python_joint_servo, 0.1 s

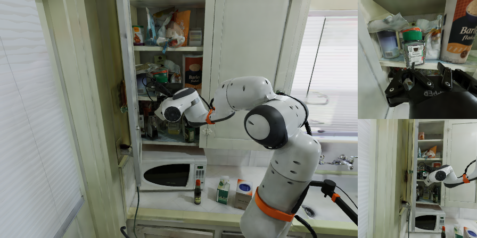R joints 6 -8 -3 -115 -111 144 -62, 702 -38 683, 88 -48 -5, -48 -87 -3, 75. Camera -240 526 978, 77 -52 -37, -55 -83 0
arm.servo_j([0.112, -0.147, -0.050, -2.008, -1.943, 2.521, -1.085])
arm.gripper.move(0.075)

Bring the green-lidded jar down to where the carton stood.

arm.servo_j([0.118, -0.172, -0.057, -1.896, -1.649, 2.611, -1.431])
arm.gripper.move(0.087)
